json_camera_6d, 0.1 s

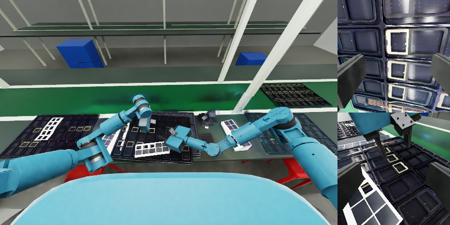R -27 126 709, -76 -14 63, 57 -61 55, 72. L -141 96 800, 0 52 85, -6 85 -52, 72. Base. Head 0 48. Camera 770, 0 -66 -75
{"right": {"position": [-0.027, 0.126, 0.709], "rotation": [-0.306, -0.777, -0.550, 0.568, -0.612, 0.550], "gripper": 0.072}, "left": {"position": [-0.141, 0.096, 0.800], "rotation": [0.998, 0.045, -0.033, -0.055, 0.853, -0.519], "gripper": 0.072}, "base": [0.000, 0.000, 0.000], "head": [0.000, 0.837]}

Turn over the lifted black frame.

{"right": {"position": [-0.027, 0.126, 0.709], "rotation": [-0.307, -0.778, -0.548, 0.569, -0.611, 0.550], "gripper": 0.072}, "left": {"position": [-0.141, 0.095, 0.800], "rotation": [0.998, 0.043, -0.034, -0.055, 0.852, -0.520], "gripper": 0.072}, "base": [0.007, 0.000, 0.000], "head": [0.000, 0.835]}
